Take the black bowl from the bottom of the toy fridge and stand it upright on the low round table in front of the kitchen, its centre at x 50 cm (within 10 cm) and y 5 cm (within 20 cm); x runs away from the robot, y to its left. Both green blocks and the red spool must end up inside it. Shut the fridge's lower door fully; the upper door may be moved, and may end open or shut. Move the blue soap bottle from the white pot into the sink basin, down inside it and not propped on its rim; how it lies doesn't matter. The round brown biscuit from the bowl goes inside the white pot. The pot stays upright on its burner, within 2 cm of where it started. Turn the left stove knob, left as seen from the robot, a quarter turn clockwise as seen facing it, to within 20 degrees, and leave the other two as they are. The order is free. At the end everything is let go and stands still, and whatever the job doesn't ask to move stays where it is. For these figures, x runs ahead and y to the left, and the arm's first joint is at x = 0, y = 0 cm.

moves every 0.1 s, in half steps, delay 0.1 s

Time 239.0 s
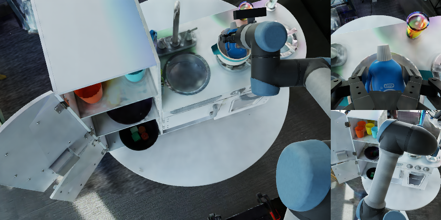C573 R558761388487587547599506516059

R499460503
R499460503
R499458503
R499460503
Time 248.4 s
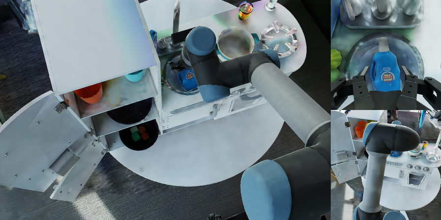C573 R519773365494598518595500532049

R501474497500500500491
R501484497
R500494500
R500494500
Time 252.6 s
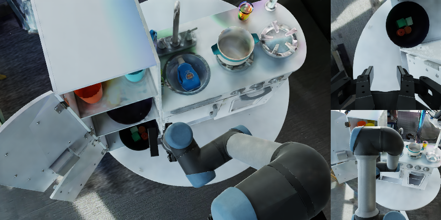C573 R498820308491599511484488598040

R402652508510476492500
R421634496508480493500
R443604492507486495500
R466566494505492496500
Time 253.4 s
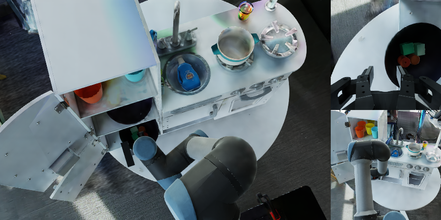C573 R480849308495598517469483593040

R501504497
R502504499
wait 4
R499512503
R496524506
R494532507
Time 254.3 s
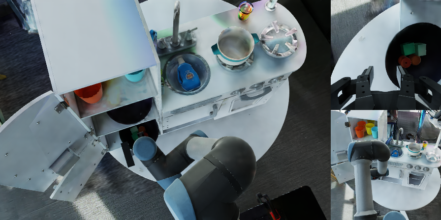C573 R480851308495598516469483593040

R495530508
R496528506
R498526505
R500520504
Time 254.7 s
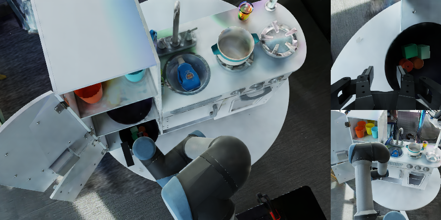C573 R479856309495599516469483593040

R498518505
R498518505
R498520507
R500512504
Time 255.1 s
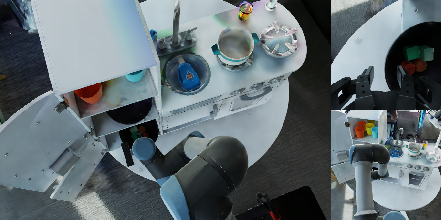C573 R479860310495599516469483593040

R500510504
R500510504
R500514504
R500512504
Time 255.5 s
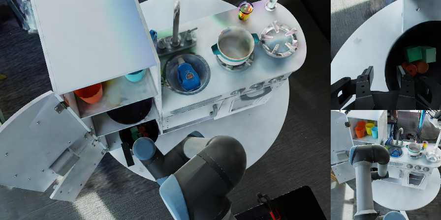C573 R479862310495599516469483593040

R500510504
R500506504
R500504504
R500504504
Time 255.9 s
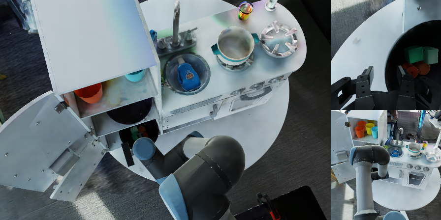C573 R479863310495599516469483593040

R500504504
R501504502
hold
hold
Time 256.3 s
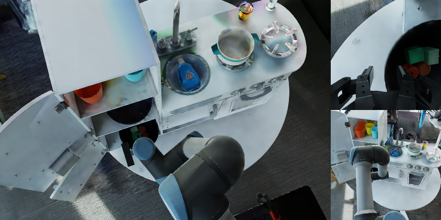C573 R479864310495598517469483593040

R501500502500500500460
R501500502500500500460
R501500502500500500463
R501500502500500500478
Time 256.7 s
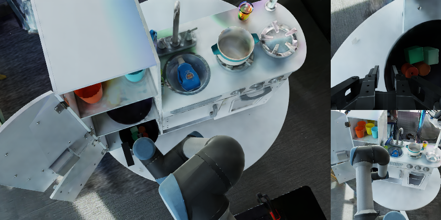C573 R479864311495598517469483593006

R501500502500500500494
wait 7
R499494498
R497486499
R497480499
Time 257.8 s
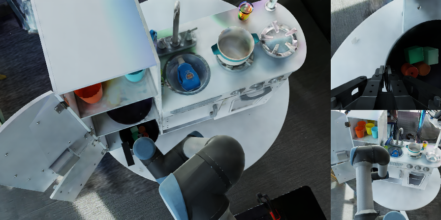C573 R479864311495599516469483593004

R496476500
R496482500
R496488500
R496494500
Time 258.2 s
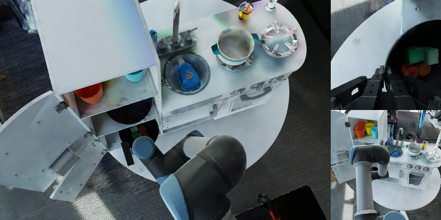C573 R479862311495599516469483593004

R496494500
R496494500
R497494499
hold
hold
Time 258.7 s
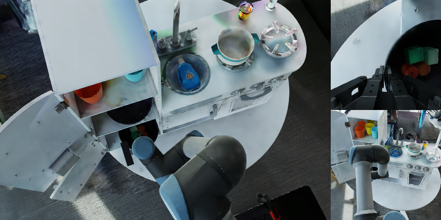C573 R478861310495599516469483593004

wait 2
R505500490
R508500477
R510500470
R509498473
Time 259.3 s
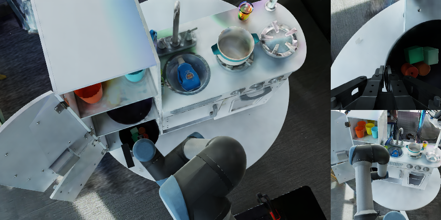C573 R480861307495598516469483593004

R509498473
R511498472
R510500470
R511500472
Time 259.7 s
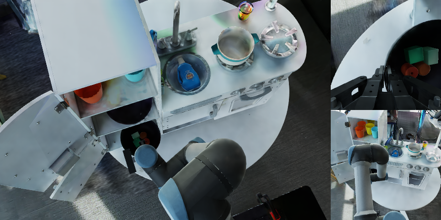C573 R481861302495598516469483593004

R513500472500502500496
R513500472500504500496
R513500472500506500496
R513500472501508502496
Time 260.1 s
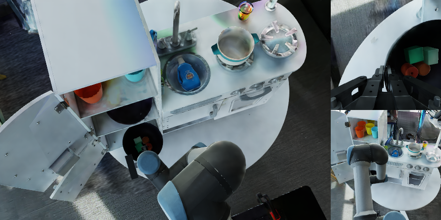C573 R484861297495599517471483594004

R514500471501508502496
R513500472500506500496
R511500474500508500496
R513500473500510500496
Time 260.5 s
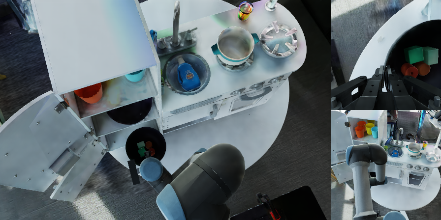C573 R486861292496598517475483595004

R515502473500516500496
R514502471500518500496
R513502473500522500496
R513502473500522500496
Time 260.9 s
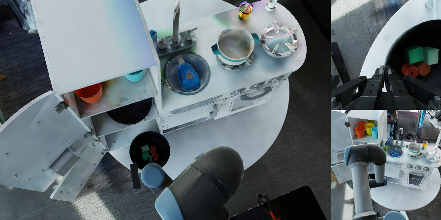C573 R489861286497598517486483597004

R517504476500524500496
R521506477500526500496
R524508478500528500496
R524510480500528500496
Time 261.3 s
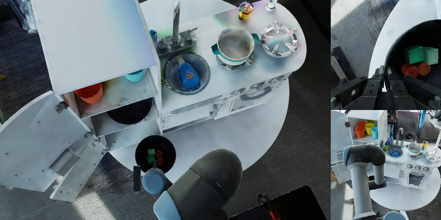C573 R492862282500598518502482598004

R526512484500530500496
R529516487500530500496
R532518490499530498496
R534520493499528498496
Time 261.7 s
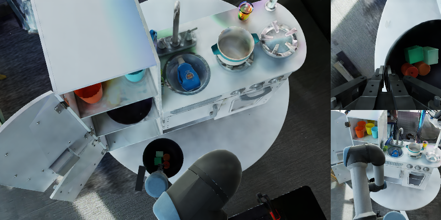C573 R496863280503598518521482596004

R533520498497528499496
R533522498497526499496
R533524502497526499496
R533526502499524498496
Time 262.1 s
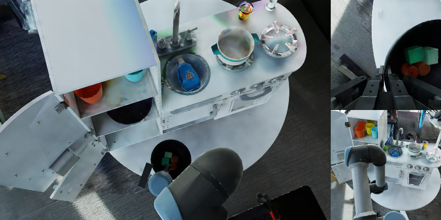C573 R501866281506598516537483591004

R532526505500524500496
R530524506500522500496
R529524508499522498496
R529524508497520499496
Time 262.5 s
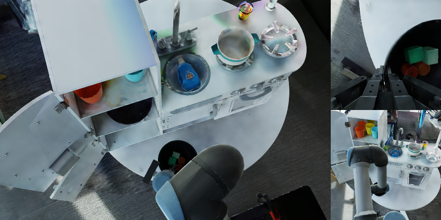C573 R506869282508598516549482585004

R528526511497520499496
R526526511498520501496
R524528512499520498496
R524526512499518498496
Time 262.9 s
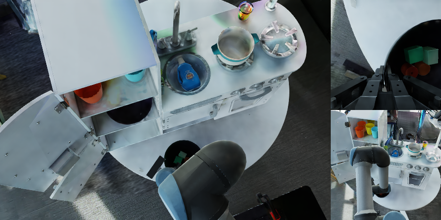C573 R510873284510598514560483578004

R525528514499518498496
R524526512500518500496
R521526511500516500496
R519526510500514500496
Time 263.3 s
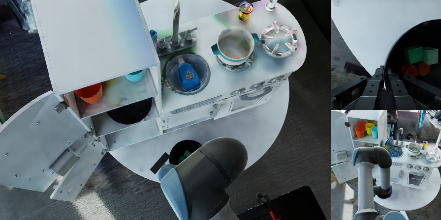C573 R513876287512598513568482571004

R516526507497510499496
R512526504497506499496
R509522501
R506520500
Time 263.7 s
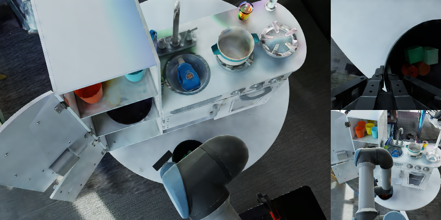C573 R515880288512598512571483568004

R504514499
R504512499
R504510499
R504510499
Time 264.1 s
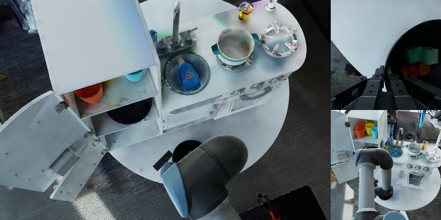C573 R515881288513598512571483568004

R504510499
R504510499
R504508499500502500523
R504506499500502500523
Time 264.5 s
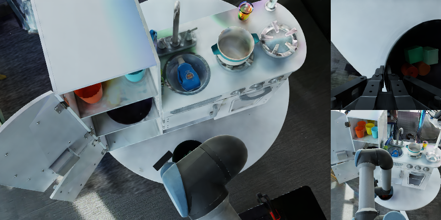C573 R515882289512598512571483568005

R506506498500502500523
R505508496499500498510
R503504497
hold
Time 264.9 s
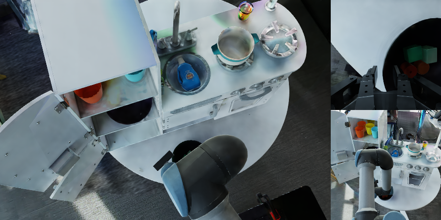C573 R515882288513598512571482568027

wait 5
R499490498
R497478497
R496468495
R495472498
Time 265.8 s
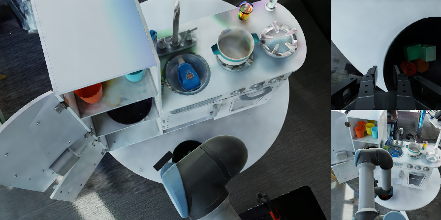C573 R515880288513598512571482568027

R496474500
R494472500
R494468500501500502494
R494468500501500502494
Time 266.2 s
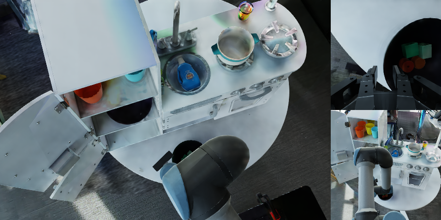C573 R515875287513598512571482568027

R496468501501500502486
R496468501500500500491
R496466501500500500480
R494468502500500500487
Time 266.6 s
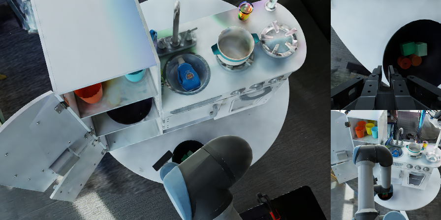C573 R515870287513598511572483568011

R497478503500500500489
R497488503
R497494503
R497494503
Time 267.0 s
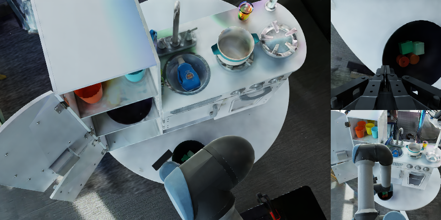C573 R514868287513598511572483568001

R497494503
R497494503
R497496503
hold
hold
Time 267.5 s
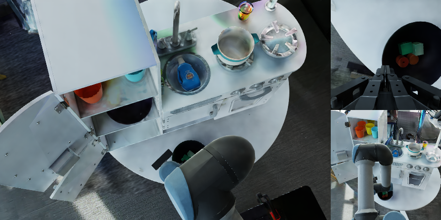C573 R514868287513598511572483568001

R478490504505498502499
R422464515516492502499
R340422523529486508499
R258374512542482514499
R201328476547480522499
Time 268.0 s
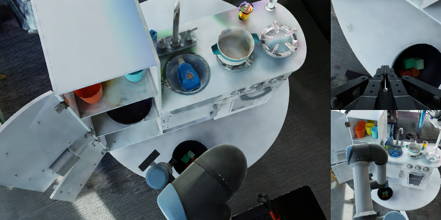C573 R490856290507596527567475569001

R295378470532488516499
R291356437529488521499
R274326397530486527499
R305346406525486525499
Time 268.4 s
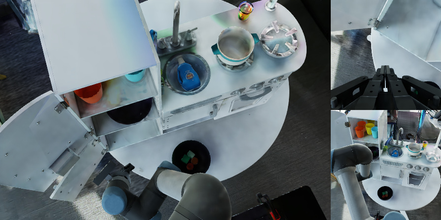C573 R445826279491587548565469569001

R346358395520490524499
R368368392516492524499
R369364388516492524499
R446438448506496510499
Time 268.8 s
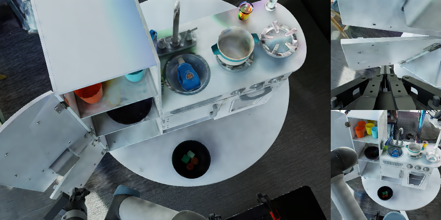C573 R419801259475579556565471570001

R487484488
hold
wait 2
R480498503
R439496509503500503499
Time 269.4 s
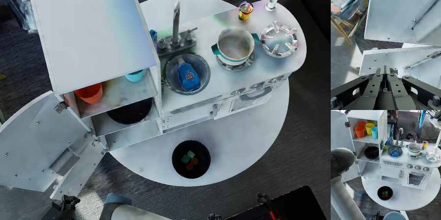C573 R416799257474578557565471570001

R407496510506500504499
R417500508506500504499
R458504503
R491508499
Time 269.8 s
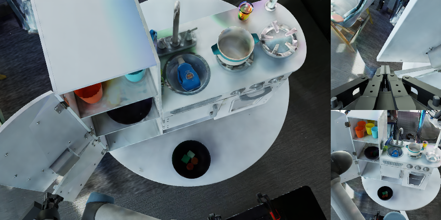C573 R402797259471575559566471569001

R501508497
R501508497
R502508499
R502508499
R502506499
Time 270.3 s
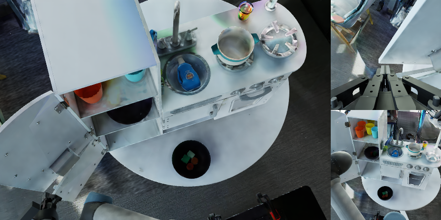C573 R403797259471575559566470569001

R502504499
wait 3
R497510508
R491518514
R486524520
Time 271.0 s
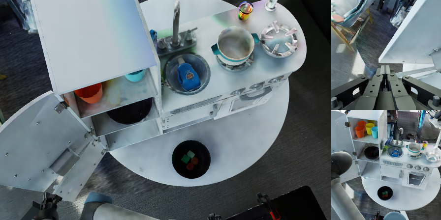C573 R402799260472575559566470569001

R487520522
R489520521
R489520521
R491522521
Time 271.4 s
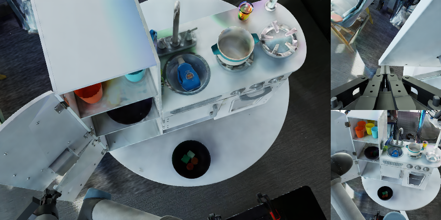C573 R400804263472575559566470569001

R495522521
R509516512
R518510502
R526504494502500499499
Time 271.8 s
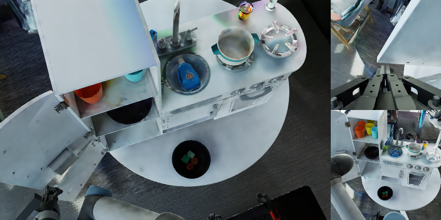C573 R401808265472575559566470569001

R528498494
R529496493504500499499
R528494494
R526492494502500499499
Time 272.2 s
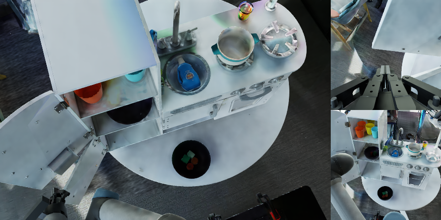C573 R407809263473575561565468569001

R528490494501502497499
R528490494
R528490494
R528490496502500499499
